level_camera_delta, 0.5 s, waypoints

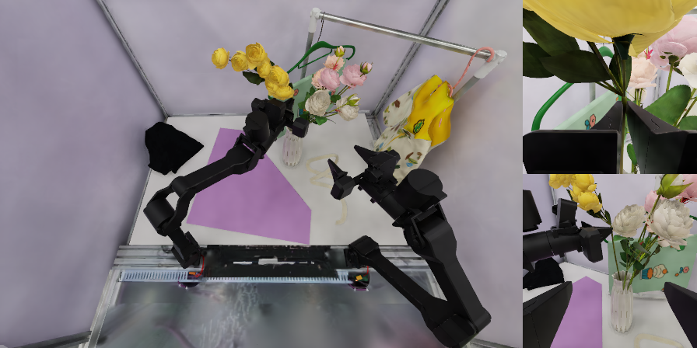R 206 464 313, -48 11 87, 87 1 49, 86. L 78 460 517, 54 -11 83, 84 1 -55, 3. Camera 855, -3 87 49, 100 3 0

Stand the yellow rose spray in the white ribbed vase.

R499502502499500499500 L508530510496499503497
